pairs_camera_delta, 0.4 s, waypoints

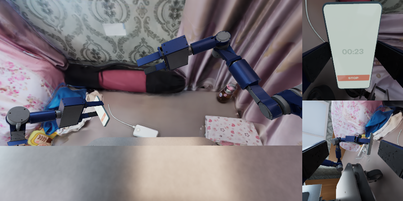R -27 -133 571, -94 30 18, 23 14 96, 85. L -271 42 734, 67 -9 73, 49 -68 -54, 73. Base. Camera 901, -1 -50 -86

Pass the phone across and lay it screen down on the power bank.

R: position x=-18 y=+11 z=+3 rotation rx=-0.4 ry=+0.0 rz=-0.1 grip=+1 | L: position x=+49 y=-58 z=-59 rotation rx=+15.6 ry=+18.3 rz=-2.6 grip=-15 | base forward=+0 left=+0 turn_left=+0.0
